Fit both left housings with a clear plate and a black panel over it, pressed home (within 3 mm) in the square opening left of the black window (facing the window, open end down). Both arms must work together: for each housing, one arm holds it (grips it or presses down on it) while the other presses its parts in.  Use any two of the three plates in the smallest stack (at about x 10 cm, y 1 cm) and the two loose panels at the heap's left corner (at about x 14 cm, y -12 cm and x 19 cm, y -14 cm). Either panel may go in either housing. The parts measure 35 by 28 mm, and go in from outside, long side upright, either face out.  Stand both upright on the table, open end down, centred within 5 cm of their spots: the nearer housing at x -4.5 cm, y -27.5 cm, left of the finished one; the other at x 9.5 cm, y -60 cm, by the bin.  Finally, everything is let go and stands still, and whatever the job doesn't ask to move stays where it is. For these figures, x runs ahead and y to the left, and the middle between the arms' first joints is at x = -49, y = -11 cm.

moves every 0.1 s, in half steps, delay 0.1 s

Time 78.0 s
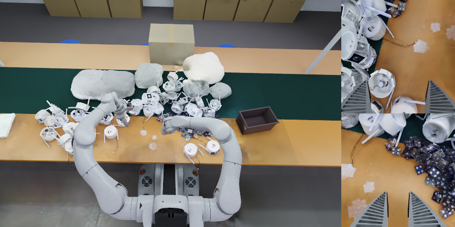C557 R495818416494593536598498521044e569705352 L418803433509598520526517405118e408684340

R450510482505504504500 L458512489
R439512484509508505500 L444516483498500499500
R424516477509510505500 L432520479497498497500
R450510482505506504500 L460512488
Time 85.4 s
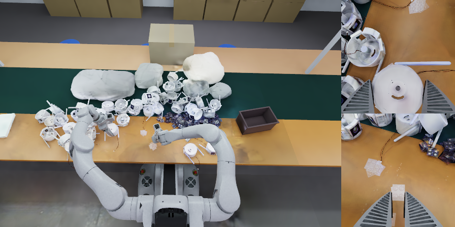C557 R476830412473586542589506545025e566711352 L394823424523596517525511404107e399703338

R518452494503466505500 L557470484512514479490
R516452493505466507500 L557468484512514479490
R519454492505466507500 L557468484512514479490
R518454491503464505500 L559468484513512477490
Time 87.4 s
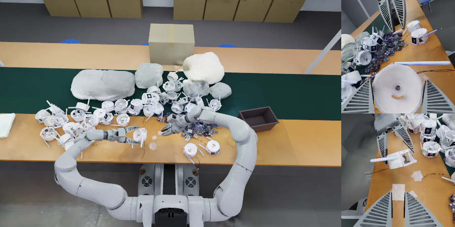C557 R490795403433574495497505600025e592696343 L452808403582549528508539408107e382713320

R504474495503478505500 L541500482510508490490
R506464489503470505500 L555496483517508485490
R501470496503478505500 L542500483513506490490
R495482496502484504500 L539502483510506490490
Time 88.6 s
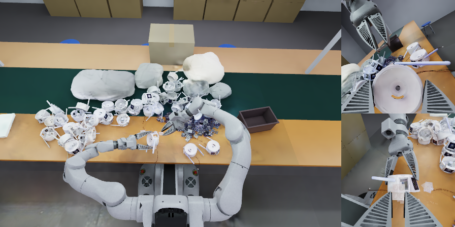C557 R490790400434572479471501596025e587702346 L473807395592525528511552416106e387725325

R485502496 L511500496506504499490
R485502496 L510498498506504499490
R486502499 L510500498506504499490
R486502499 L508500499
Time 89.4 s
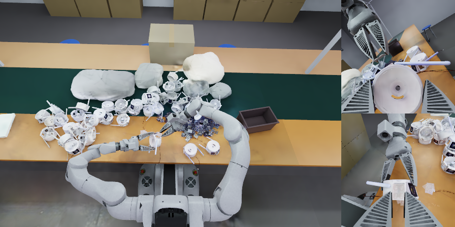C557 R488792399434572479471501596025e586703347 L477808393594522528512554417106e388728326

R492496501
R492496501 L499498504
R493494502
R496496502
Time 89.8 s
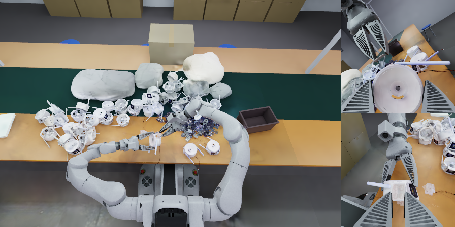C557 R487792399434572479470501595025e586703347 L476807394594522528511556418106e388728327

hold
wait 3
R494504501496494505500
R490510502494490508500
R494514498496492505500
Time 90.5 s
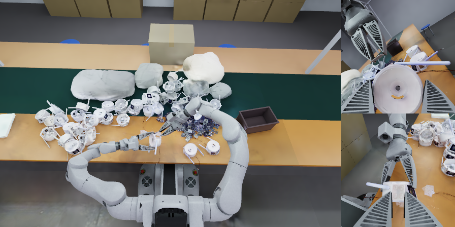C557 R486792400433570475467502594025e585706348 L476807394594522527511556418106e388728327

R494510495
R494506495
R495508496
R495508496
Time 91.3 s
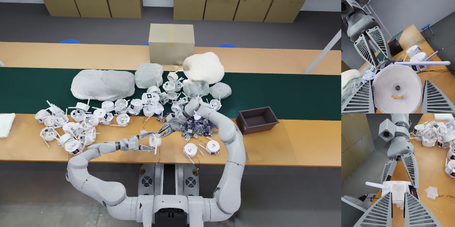C557 R485796399433569474466502594025e582711349 L476807394594522527511556418106e388728327

R498508499
R500506497
R501504498
hold
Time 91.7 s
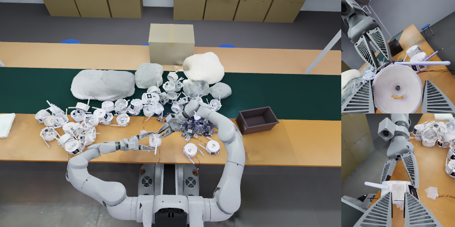C557 R484796399433569474466502594025e582711349 L476807394594522527511556418106e388728327

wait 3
R501504498
R501506498
R501506498
R501504498
R501504498
hold
hold
R503502500500500500514
R502502501500500500509
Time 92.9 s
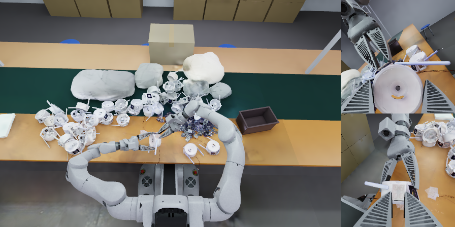C557 R484797399433569474465502594029e582712349 L476808394594523527510556418106e388728327

R501502498498500499505
hold
hold
hold
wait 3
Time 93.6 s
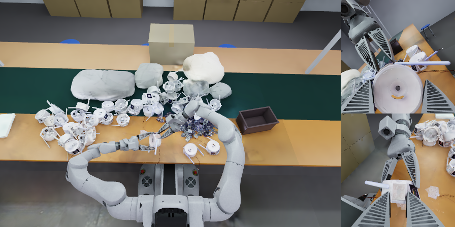C557 R484798398433569474465502594034e582711349 L476808394594522527511556418106e388728327

hold
R484486497
R471474492
R475476493
R486484499
R492490504500502503466
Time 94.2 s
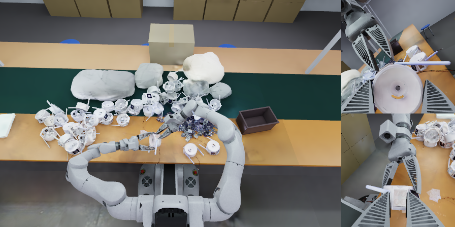C557 R482795397434570473465503594034e581709349 L476807394594522527511556418106e388728327

R492492504500502503466
R496492499500500503485
R496494499 L499500502500500500460
R497496500 L500500500500500500460
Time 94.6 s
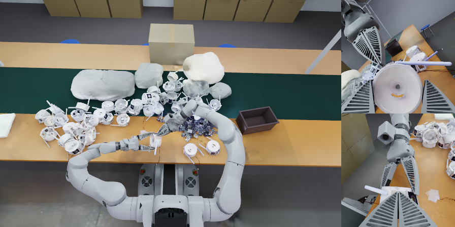C557 R481795397433569474466503594000e581709349 L476807394594522527511556418105e388728327

R497496500 L500502497499500502460
R497502500
R496508499
R496512499
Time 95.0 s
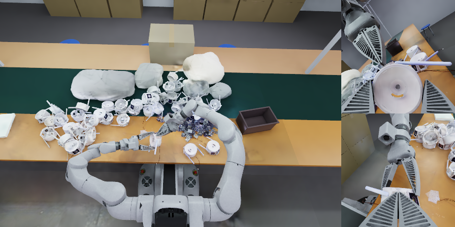C557 R481795397433569474466503594000e581709349 L476807394594522527511556418105e388728326

R496516499
R496516499
R496516499
R497512500
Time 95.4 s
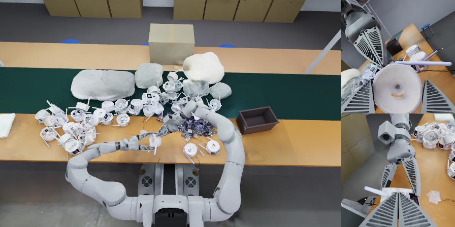C557 R480797397432568474466503594000e581710350 L476808394593523527511555417105e388728326

R500510500 L503496500
R513492506 L503494500
R524474512 L503494500
R530476514
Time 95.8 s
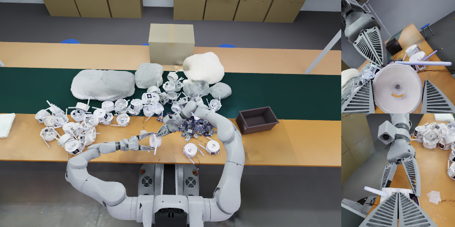C557 R481795397432569473465503594000e581710349 L477807393594523527510555417105e388728326

R527484514
R524492512
R521494509
R516496508
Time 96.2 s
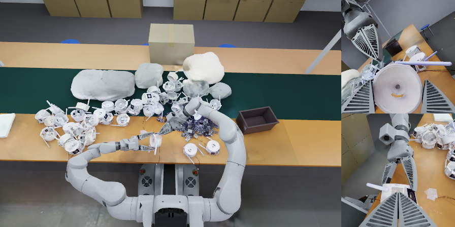C557 R486792399432569473466502594000e583709349 L477807393594523527510555417105e388727326

R515498507
R515498507
R515498504
R515500504
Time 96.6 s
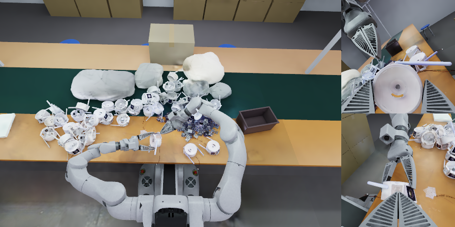C557 R488791400432569474466502594000e583709349 L477807393594523527510555417105e388727326

R512500504
R509502505
R506504502
R506504499
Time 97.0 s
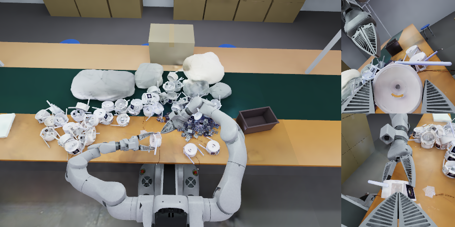C557 R489791401432569474466502594000e584709349 L477807393594523527510555417105e388727326

R506504499
R504504501
R503504500
R503504500
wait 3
R511514514500514497531
R523528529501530496531
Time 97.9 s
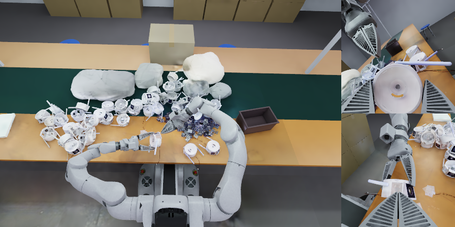C557 R490793401432569476469503595011e586708348 L477807393594523527511555417105e388727326

R528528538501536496520
R527522540500538497500
R528524541500538497500
R530526540498536496500
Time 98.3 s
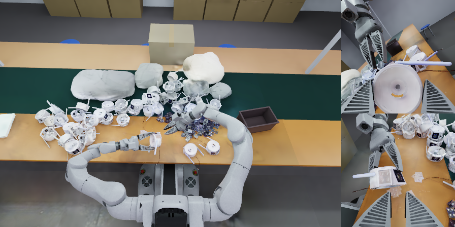C557 R496800409430571494495503600030e593705344 L477807393594523527510555417105e388727326

R528526538498536496500
R529528537501538496500
R529528537501538496500
R529528537498536496500
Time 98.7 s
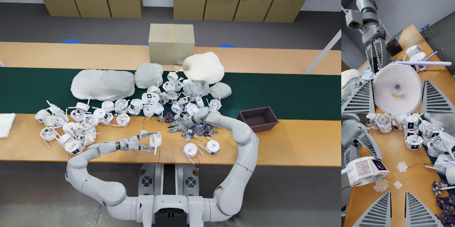C557 R501806417433573513522503598030e597703341 L477807393594523527510555417105e388727326

R531530535498536496500
R531532535499536494500
R531530535499536494500
R531530535498536496500
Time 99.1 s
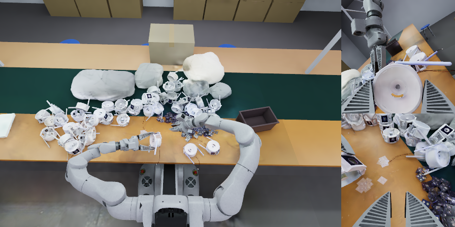C557 R508812425441576529546502589030e599703340 L477807393594523527510555417105e388727326

R528532533500536497500
R525532533500536497500
R524532530498534496500
R523532532498534496500
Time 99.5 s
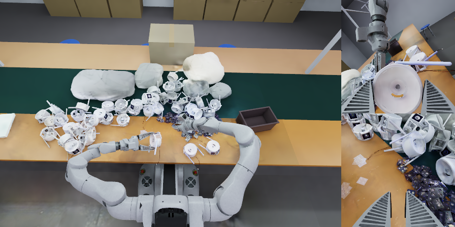C557 R515819432453577543568501573030e599706340 L477807393594523527510555417105e388727326

R513538531500528497500e488538511
R507544529500524497500e481544513
R499550520498514499500
R486542514
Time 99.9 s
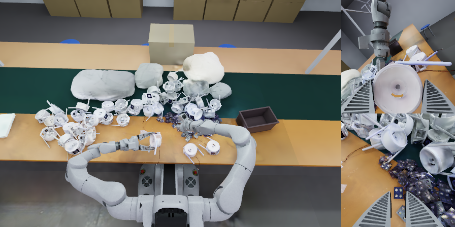C557 R517827438462578550579499561030e596712343 L477807393594523527510555417105e388727326

R483532515
R483524512
R484516510
R485512509
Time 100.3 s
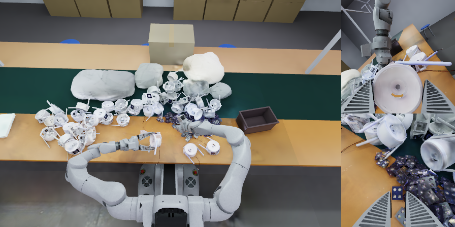C557 R516833441463578550579499561030e593717344 L477807393594523527510555417105e388727326

R485508509
R487506507
R487504507
R488504506
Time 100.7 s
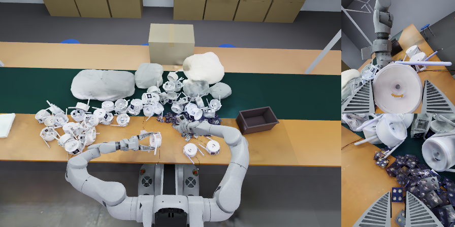C557 R515836442463578550579499561030e591720345 L477807393594523527510555417105e388727326

R488504506
R488502506
R489498504
R490496502
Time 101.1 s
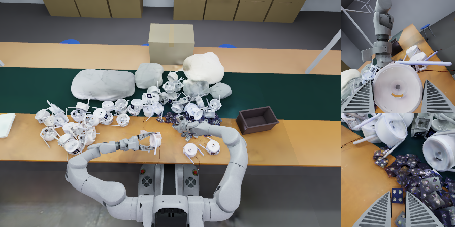C557 R514837442463578550579499561030e590721346 L477807393594523527510555417105e388727326

R490494502
R490494502
R494496501
hold
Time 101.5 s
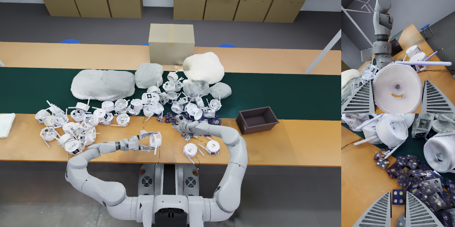C557 R513837443462578550579499561030e589721346 L477807393594523527510555417105e388727326

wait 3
R497506503
R496512505
R496514505499502502500
R497510503
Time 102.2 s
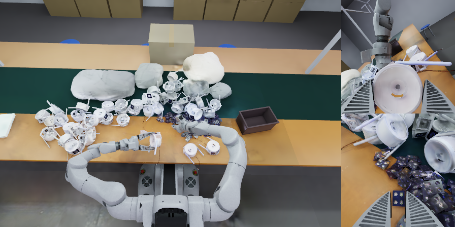C557 R513838443462578550580500560030e588722346 L477807393594523527511555417105e388727326

R499510502
R499512502
R499508502
R499508502
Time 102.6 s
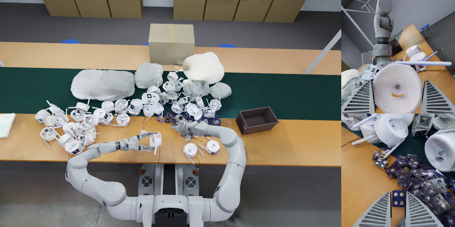C557 R512840444462578550580501560030e588724346 L477807393594523527511555417105e388727326

R499508502
R500508500
R503506497
R501506496
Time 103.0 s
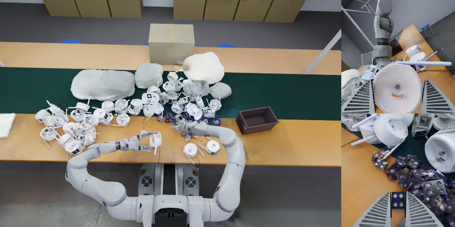C557 R512840445462578550580501560030e587725346 L477807393594523527511555417105e388727326

R503506497
R504506495
R504506495
R503506497
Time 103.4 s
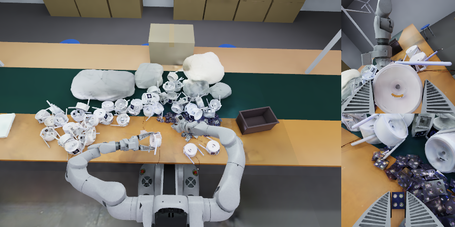C557 R512840445462577550580501560030e587725346 L477807393594523527511555417105e388727326

R503504497
R504504495
R504506495
R503506497
R503504497
R504504495
R504506495500500500488
R504506495500500500488
R504504498501500498495
hold
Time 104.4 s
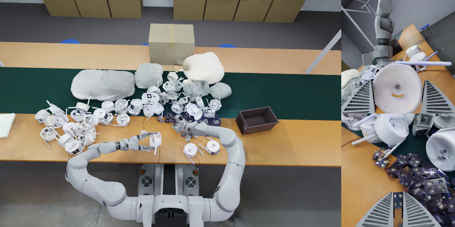C557 R511841444461578550580501560017e587725346 L477807393594523527511555417105e388727326

hold
R503500503
R501484498500498500500
R499470494500494500500
R490454477498480499500
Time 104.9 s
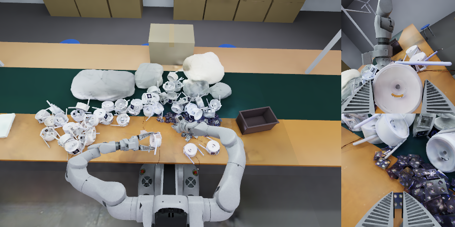C557 R511838443461577550579501561017e588722346 L477807393594523527511555417105e388727326

R480446461498470499500
R477438458498466499500
R478438457498464499500
R478438457498462499500
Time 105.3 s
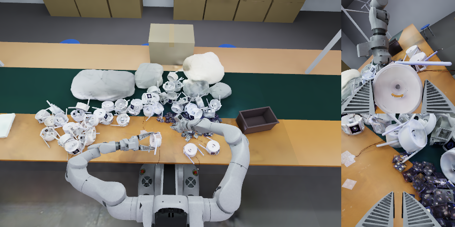C557 R506827434451578537562501579017e591714345 L477807393594523527511555417105e388727326

R478438457498464499500
R478438457498464499500
R478440454498464499500
R478440457500464497500
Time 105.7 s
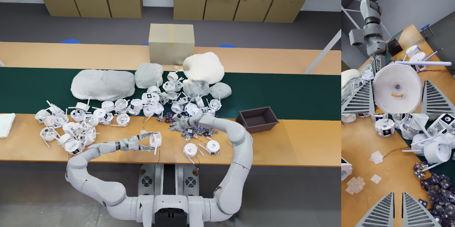C557 R502816424443579522538502592017e592705345 L477807393594523527511555417104e388727326

R476438457500462497500
R474438459500462500500
R476440457500464500500
R476440457498464499500
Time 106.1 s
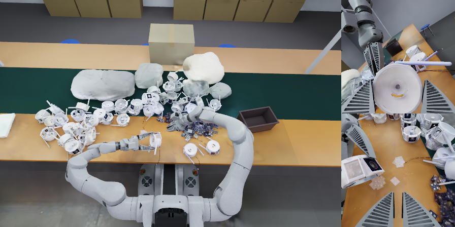C557 R497804415440580505512503599017e589699345 L477807393594523527511555417104e388727326

R473438457498462499500
R470436458500462500500
R471436456500462500500
R469448459500466500500
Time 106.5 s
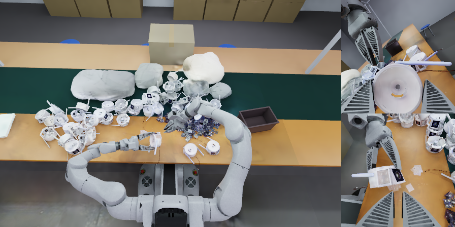C557 R493793405442581488485505599017e585696346 L477807393594523527511555417104e388727326

R465458461500470500500
R469484475500482500500
R474504487500492500500
R482512490
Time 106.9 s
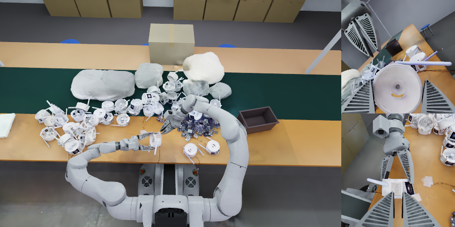C557 R488789400445581480473505596017e581695348 L477807393594523527511555417104e388727326

R482508493
R485506496
R485506496
R485506493
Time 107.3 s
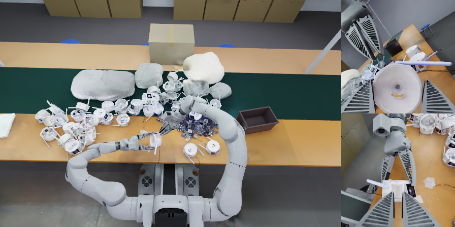C557 R486791399445581480472505596017e579696348 L476807393594523527511555417104e388727326

R485506493
R487504494
R490502497
R491498498
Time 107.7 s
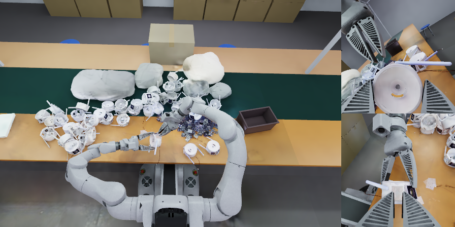C557 R485792398445581479472505596017e579697349 L476807393594523527511555417104e388727326

R493498499
R493498499
R493496499
R496498499
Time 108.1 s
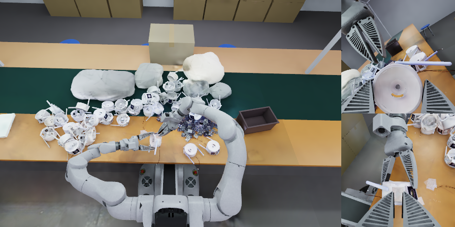C557 R484792398445581479471505596017e579697349 L476807393594523527511555417104e388727326

hold
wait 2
R513514519500514500516
R527528537501530498516
R542538544501538496509
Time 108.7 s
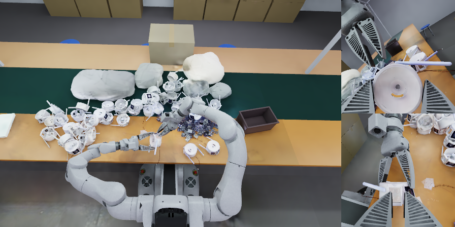C557 R485795402443581486481504598031e581697348 L476807393594523527511555417104e388727326

R543536542498538496500
R543536542498538496500
R544538544501538496500
R544538544501538496500
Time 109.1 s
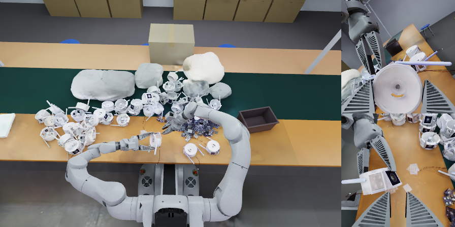C557 R492802411443582502509504600033e586696346 L476807393594523527511555417104e388727326

R544538544500538497500
R544540541498536496500
R545544539498538496500
R544544541498538496500
